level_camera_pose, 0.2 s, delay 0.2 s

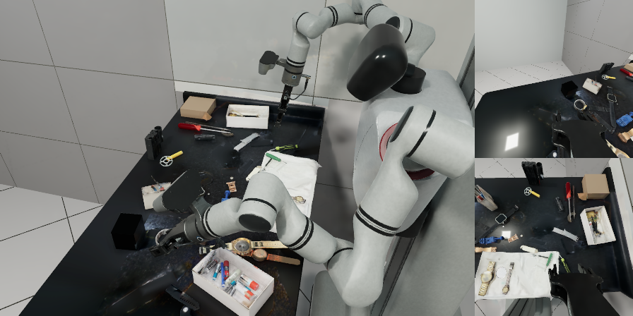R 139 664 1084, -17 98 4, 27 0 96, 62. L -166 638 533, -61 70 37, 52 0 85, 49. Camera 804, 0 61 79, 100 1 0
R535666521483598504527500596062 L459659383439570537552500585049

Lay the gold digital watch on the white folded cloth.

R535666521483598504527500596063 L456668392448579532554501584039
